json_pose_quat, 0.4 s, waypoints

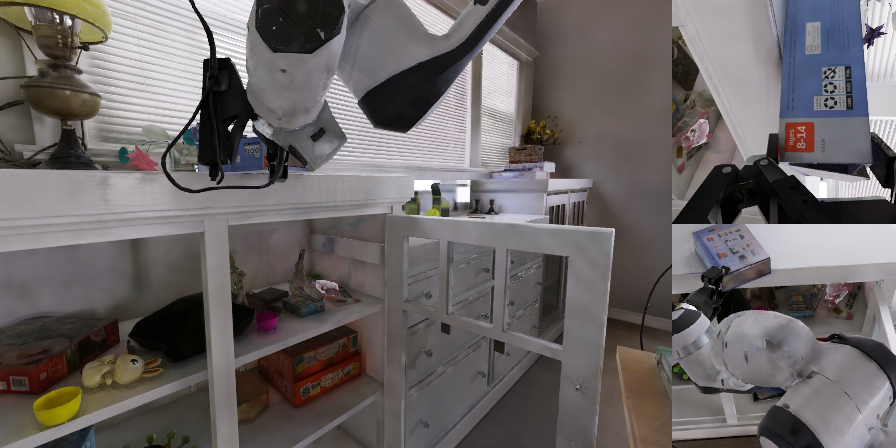R 648 123 33, 75 -62 -22, 13 -19 97, 64. Camera 210 538 -28, 59 -80 -11, -81 -59 -1
{"arm": {"position": [0.648, 0.123, 0.033], "rotation": [0.554, 0.718, 0.310, 0.285], "gripper": 0.064}}

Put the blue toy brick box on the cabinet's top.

{"arm": {"position": [0.674, 0.133, 0.028], "rotation": [0.551, 0.708, 0.322, 0.303], "gripper": 0.027}}
